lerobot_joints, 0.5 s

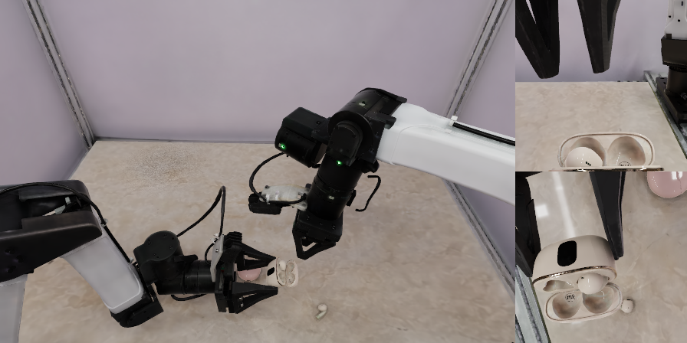R joints 54 107 106 -82 -13 -21, 190 -75 201, -12 23 -97, 96 -21 -17, 25. L joints -56 116 33 86 32 -2, 170 -18 140, 3 -100 4, -100 -3 1, 53. Camera -146 -6 657, 75 2 -66, 3 -100 0
{"right_j1.pos": 54.2, "right_j2.pos": 106.9, "right_j3.pos": 105.8, "right_j4.pos": -81.6, "right_j5.pos": -13.0, "right_j6.pos": -21.4, "right_grip.pos": 28, "left_j1.pos": -56.4, "left_j2.pos": 116.2, "left_j3.pos": 32.9, "left_j4.pos": 86.3, "left_j5.pos": 31.6, "left_j6.pos": -1.8, "left_grip.pos": 60}

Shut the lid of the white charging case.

{"right_j1.pos": 53.1, "right_j2.pos": 101.3, "right_j3.pos": 93.6, "right_j4.pos": -67.8, "right_j5.pos": -17.4, "right_j6.pos": -24.4, "right_grip.pos": 17, "left_j1.pos": -56.4, "left_j2.pos": 116.2, "left_j3.pos": 33.0, "left_j4.pos": 86.3, "left_j5.pos": 31.6, "left_j6.pos": -1.8, "left_grip.pos": 48}
